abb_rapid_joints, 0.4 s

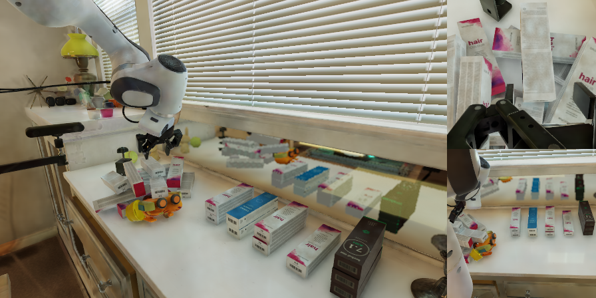R joints 23 14 -5 -121 54 139 78, 567 275 142, 8 57 -82, 99 -16 -1, 67. Camera 215 -469 388, 63 72 -28, 75 -66 -2
MoveAbsJ [22.9,14.0,-5.1,-121.1,53.8,139.2,77.9], vmax, fine, tool0;
g_MoveTo 67.1;

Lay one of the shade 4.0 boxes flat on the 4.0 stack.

MoveAbsJ [23.8,20.7,-2.4,-118.1,58.9,143.8,74.4], vmax, fine, tool0;
